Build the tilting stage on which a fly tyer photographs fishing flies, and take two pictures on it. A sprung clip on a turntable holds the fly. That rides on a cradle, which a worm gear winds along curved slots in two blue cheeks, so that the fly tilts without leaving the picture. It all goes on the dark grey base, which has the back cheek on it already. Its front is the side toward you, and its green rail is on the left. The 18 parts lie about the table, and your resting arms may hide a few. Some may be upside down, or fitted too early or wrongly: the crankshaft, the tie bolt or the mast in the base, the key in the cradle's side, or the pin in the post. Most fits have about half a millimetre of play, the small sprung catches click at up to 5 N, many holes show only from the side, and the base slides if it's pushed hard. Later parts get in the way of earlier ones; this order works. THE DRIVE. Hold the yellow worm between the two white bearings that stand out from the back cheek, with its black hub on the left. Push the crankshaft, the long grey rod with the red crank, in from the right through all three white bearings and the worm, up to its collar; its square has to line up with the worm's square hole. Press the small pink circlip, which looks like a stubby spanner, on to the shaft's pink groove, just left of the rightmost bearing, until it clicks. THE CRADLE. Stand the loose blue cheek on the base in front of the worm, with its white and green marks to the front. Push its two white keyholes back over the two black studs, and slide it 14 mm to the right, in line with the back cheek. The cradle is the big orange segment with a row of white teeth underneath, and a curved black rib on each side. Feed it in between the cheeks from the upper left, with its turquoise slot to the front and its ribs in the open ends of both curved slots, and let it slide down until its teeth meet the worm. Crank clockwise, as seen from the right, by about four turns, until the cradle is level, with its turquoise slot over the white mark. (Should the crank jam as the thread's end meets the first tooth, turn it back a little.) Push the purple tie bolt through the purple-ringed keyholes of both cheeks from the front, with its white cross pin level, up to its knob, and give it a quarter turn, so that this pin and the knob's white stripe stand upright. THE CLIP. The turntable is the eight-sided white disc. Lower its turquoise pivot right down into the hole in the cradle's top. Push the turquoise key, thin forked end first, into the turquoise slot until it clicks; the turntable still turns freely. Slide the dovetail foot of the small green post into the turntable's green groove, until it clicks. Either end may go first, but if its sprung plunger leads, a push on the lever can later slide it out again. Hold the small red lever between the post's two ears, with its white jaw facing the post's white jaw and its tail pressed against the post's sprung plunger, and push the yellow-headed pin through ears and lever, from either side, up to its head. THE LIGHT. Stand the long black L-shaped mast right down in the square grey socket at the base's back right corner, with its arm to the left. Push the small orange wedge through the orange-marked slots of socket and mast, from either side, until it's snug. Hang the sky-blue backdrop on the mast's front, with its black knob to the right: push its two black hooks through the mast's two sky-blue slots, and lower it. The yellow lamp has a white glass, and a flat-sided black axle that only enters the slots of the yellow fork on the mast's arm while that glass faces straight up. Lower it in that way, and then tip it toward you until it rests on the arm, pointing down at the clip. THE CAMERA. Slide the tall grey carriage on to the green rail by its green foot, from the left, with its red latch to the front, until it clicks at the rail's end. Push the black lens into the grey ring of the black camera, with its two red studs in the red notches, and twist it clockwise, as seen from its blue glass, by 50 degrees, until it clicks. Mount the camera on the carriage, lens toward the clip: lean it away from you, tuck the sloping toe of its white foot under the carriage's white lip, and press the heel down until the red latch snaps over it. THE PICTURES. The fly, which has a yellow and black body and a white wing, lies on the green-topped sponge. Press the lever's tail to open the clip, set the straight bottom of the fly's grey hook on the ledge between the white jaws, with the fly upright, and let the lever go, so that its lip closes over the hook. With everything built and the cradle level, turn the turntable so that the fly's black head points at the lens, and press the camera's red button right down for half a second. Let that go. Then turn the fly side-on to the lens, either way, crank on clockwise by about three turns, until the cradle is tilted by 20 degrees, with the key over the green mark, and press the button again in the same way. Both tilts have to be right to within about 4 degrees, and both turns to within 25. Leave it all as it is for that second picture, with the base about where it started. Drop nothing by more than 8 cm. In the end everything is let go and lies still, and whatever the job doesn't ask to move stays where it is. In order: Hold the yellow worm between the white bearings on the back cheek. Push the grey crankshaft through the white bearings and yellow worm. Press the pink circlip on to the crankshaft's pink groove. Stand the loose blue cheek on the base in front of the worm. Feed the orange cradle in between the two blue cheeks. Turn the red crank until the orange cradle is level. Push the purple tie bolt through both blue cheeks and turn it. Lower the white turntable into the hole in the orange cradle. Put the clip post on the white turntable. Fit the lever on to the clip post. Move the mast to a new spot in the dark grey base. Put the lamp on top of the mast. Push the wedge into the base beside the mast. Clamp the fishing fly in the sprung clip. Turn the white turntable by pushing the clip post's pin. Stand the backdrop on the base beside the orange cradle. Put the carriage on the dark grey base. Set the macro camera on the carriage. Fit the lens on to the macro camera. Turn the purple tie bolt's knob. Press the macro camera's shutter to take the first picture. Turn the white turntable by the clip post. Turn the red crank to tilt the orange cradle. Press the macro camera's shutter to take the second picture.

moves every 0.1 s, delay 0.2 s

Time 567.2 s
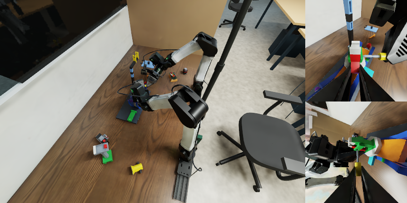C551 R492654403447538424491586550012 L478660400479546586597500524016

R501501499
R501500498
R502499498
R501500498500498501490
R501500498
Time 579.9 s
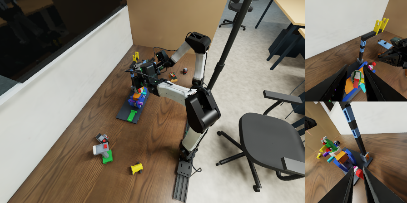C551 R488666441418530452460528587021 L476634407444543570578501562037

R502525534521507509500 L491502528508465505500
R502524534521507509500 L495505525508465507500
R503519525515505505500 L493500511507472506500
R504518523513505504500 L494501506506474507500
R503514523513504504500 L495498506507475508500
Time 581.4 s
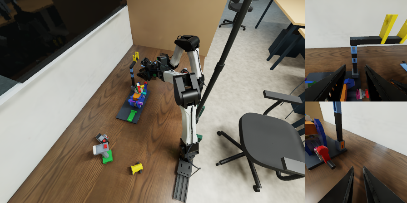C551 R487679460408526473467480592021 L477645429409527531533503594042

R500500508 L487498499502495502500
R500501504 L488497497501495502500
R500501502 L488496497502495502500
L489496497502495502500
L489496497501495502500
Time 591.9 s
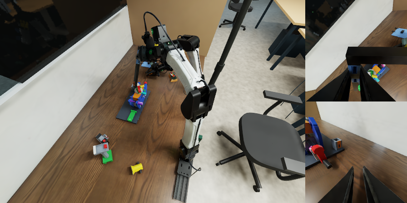C551 R487680462407528475469481593021 L483600406431552551573553544017

R502471459492497492500 L533506478486523501490
R501473463493498493500 L529505481489520501490
R503476464493499491500 L528507481490520501490
R507480463491499488500 L529510479489520501490
R506481466493499490500 L527509481490518500490
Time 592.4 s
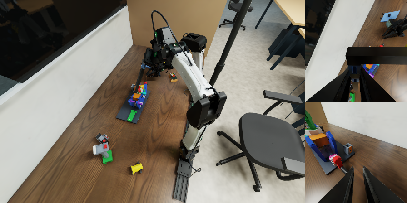C551 R489674449413536466463498593021 L491604398441560554577561518017

R506479466493499490506 L528512482490519500490
R508481464492499488506 L529516481489520500490
R506480469494499490500 L528516482490518500490
R504476470495498492500 L528517483491519500490
R505475468495498490500 L530521483490520500490
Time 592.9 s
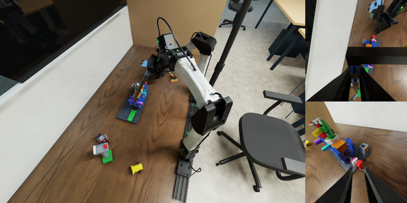C551 R494668434423547456460519590026 L497611391448568552577563494017

R504477471496498492500 L529519485491519499490
R504475470496498493507 L529521486491520499490
R506476468495497490507 L530526484490521499490
R506478470495497491500 L529524486491519499490
R504476469496497492500 L529525486491520499490
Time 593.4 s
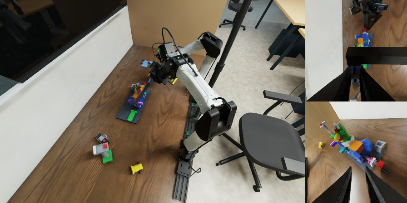C551 R499663421436556447461536585033 L502622385456576548574561472017

R506477466495497490500 L530528485491520499490
R506478468496497491500 L530525488493519499490
R505477468496497491507 L530523489493519498490
R506477465496496489507 L529523489493519498490
R505479469497497491500 L527520490494518498490
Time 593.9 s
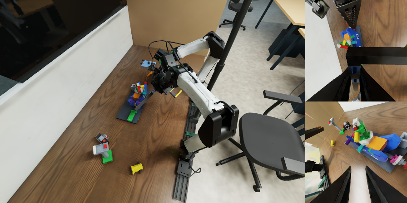C551 R503657408450560438463550579036 L507634379462582542567556452017

R503479467496497491500 L526516491496516498490
R504480464496497488500 L525512493497515498490
R503482468496497489500 L523508494499513497490
R500485467496497487505 L520504497500510497490
R500487464495496484505 L518500499502508496490
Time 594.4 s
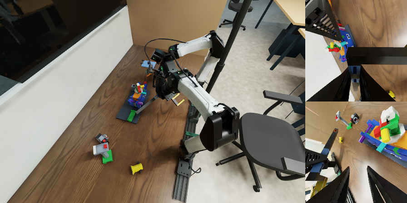C551 R506649393465563431466560572039 L511642375466586538560551438017

R499489469496496487500 L517499500502507496490
R496487467496496487500 L517499500502507496490
R495485463495495484500 L517499500502506496490
R495487468495495488500 L517499500502506496490
R493489470495495488500 L514499500502505496490
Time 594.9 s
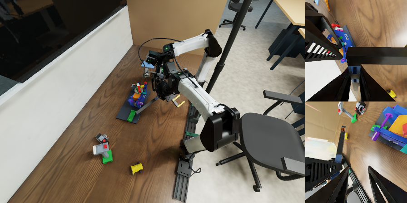C551 R505646381483565426476570567043 L512642375467586538559551437017

R492489471495495488500 L509500499501503497490
R490489469495494488500 L505502499
R491492473495495489500 L503502499
R492494478495495492500 L501501498
R493495481495496493500
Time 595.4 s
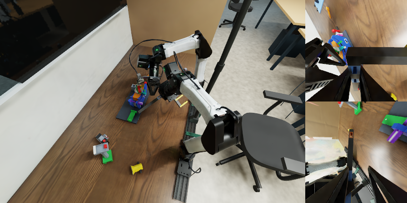C551 R501643372499564423485576563043 L516642375472586542558550435017

R495495483496496494500
R496495484496496495500
R497496485497496496500
R497498486497496496500
R497499487497496496500
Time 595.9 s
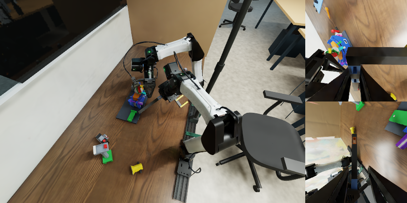C551 R497643368507561421490579560043 L516642375472587541558550435017

R498499488497496498500
R500498489497497500500
R502496490498497501500
R503496491498497501500
R503496492498497501500
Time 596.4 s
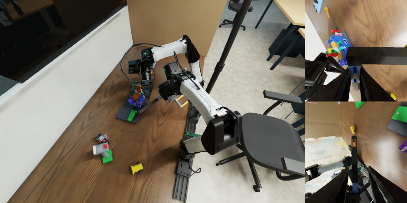C551 R496644367511559420494581559043 L516642375472587541558550435017

R503497492498497501500
R502497492499497501500
R502498493
R501499496
hold
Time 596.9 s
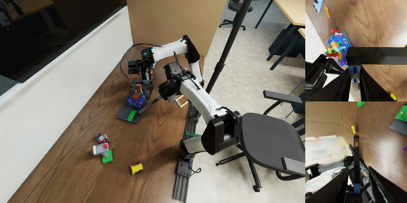C551 R496643365512559420492581558043 L516642375472587541558550435017

hold
hold
R502503496500500499493
R504506492500500499493
R506509488500500498493
R507512487500501496500
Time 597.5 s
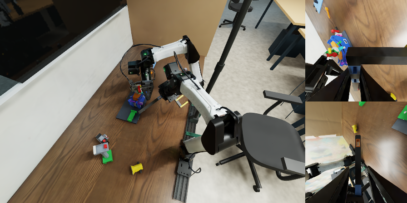C551 R496643363513558420489581557037 L516642375472587541558550435017

R507511488500502496500
R507509491501503496500
R507506493501503496500
R506504494501503497500
R505502495501502498500
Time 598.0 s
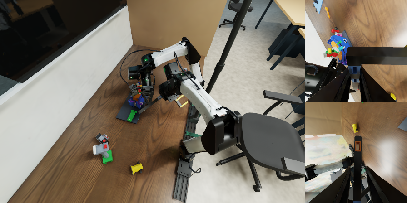C551 R497648358514558420490582557034 L516642375472587541558550435017

R506500497
R505501497
R505502497
R505501498
R505500500
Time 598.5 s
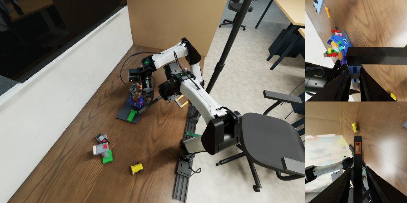C551 R497649355514557419491582557034 L516642375472587541558550435017

R504499502
R504499502
R504498502
R503498502501502500489
R503496502501502501489
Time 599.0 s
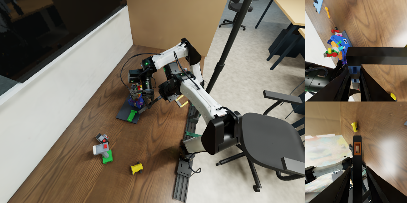C551 R498650355515557419493582557034 L516642375472587541558550435017

R502495502501501501495
R501496502
hold
hold
R500500501500500500483
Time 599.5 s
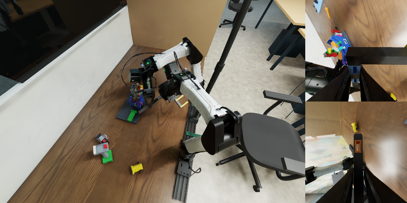C551 R499649355514558419493582557024 L516642375472587541558550435017

R500499500500500500483
R500500501500500500492
R500500501500500500492
R499500500500500501492
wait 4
L500500500500500500514
L500500501500500500514
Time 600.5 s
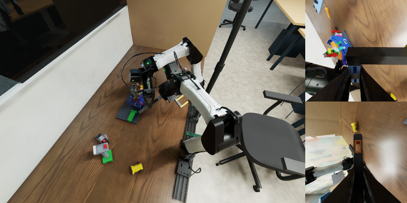C551 R499649355514558420493582557016 L516642375472587541558550435017

L500500501500500500511
hold
R501498499
R501498499
R501498499 L502495498
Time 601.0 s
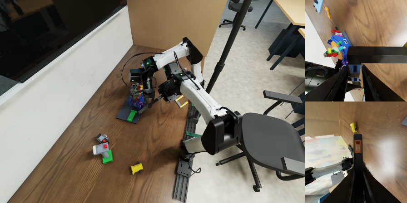C551 R498650355513559420493581559016 L516642375472587541557550435029

R501498499 L504491496
R501498499 L506481493
R501498499 L507471494
L508468493503500501500
L507470495504500501500
L505479499504500500500
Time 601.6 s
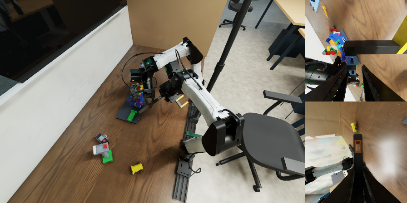C551 R499649355514558420493581558016 L518637370472588538557547433030

L502486502503500500500
L502492503
L501493503
L501494503
L501494503
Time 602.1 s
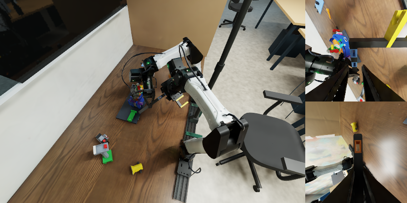C551 R499649355514558420493581558016 L519633369472587540557548434030

L501495503
L501497502
hold
hold
hold
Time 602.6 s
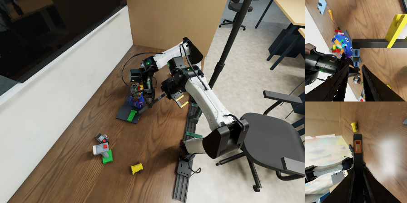C551 R499649355514558420493581558016 L519632370472587541557550435030

R500495512500500502490
R501491523499500504490
R501484534499501506490
R499480540498502508490
R499479539498502508490
R498480538498503506490 L494498504499500500500
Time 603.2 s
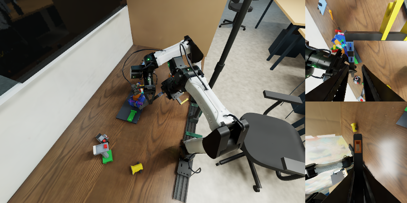C551 R499645364510558419491581557016 L519632370472587541557550435030

R497479538498504504490 L487494507498501501500
R495477539498506504490 L482491510498502502500
R493480526499504506490 L485494505498502502500
R492480526499506504490 L479492508497502501500
R492480529499508500490 L471488511496503501500
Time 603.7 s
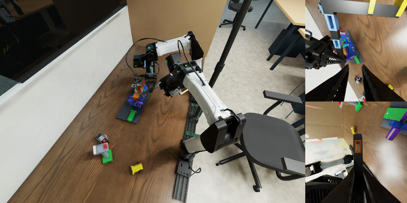C551 R499640380503557418494582557016 L516629373471587540556549434030

R490479536498511497490 L464486517496503502500
R487482536498512496490 L462493516497504501500
R486488531498512494490 L461499515498504500500
R485494527498512492490 L462503513498504499500
R484499524498512489490 L463511513499504497500
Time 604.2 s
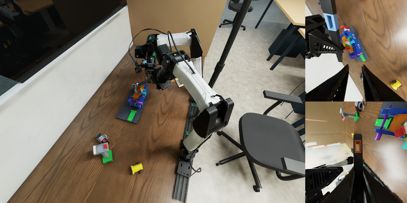C551 R497632392494555417504583555016 L502625380470588537556547432030

R483503523497513485490 L464517512500503496500
R483506523497513484490 L463521512501502496500
R487507517497510487490 L475514510502502497500
R487507515497510487490 L476516509503502497500
R485507515496511486490 L473518511505501497500
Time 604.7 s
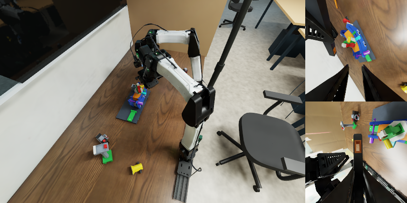C551 R492630401487555417520583552016 L488631385474590535557543430030

R483508518496513484490 L467525512505499496500
R486509515497510486490 L477523507502500495500
R486509514496510486490 L479525507503500494500
R485510514496510485490 L476525510506499495500
R483511517495512483490 L470530511507498494500
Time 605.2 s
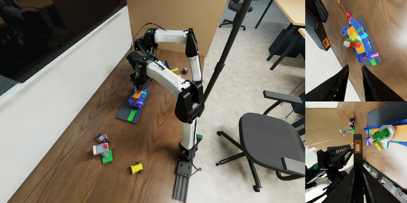C551 R488631405484554417534582547016 L479639389477590538560544433030

R486510514496510486490 L480527505503499493500
R487510513496510485490 L482531506504499492500
R485510513496511485490 L479529511507498492500
R483512516495512483490 L473533513509496491500
R487512513496510486490 L481528507506497491500
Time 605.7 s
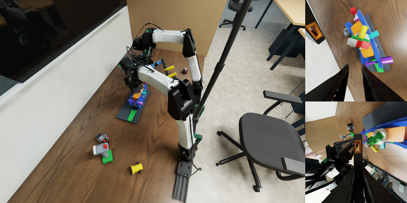C551 R484632409482553417548578540016 L469647395480587545564547439030

R486513513495510486490 L481524511508496491500
R485513513495511484490 L478519518511495491500
R482514515495512483490 L474521520513494490500
R481516517494513481490 L473523522514493487500
R480517517493514480490 L473519526515493485500
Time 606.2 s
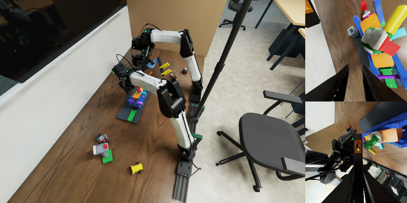C551 R480634413480553417563571530016 L460658401486584553571546447030

R483516515494512483490 L479511522514494487500
R483517515493513481490 L480505523514494487500
R481517516493515480490 L478501526515494487500
R479519518492516477490 L477500525515494488500
R479521518491517475490 L481504519512495488500
